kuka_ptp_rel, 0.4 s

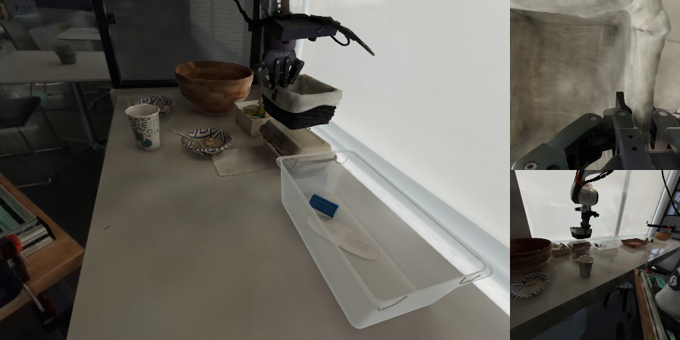R joints -4 38 -38 -93 26 128 -111, 579 -409 190, 6 -7 -100, -87 49 -9, 13. Camera 21 -691 396, 71 42 -57, 55 -83 8

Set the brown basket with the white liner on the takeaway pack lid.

PTP_REL {A1 0.14, A2 -0.04, A3 -0.09, A4 -0.23, A5 -0.04, A6 0.27, A7 -0.01}
GRIP(0.3)
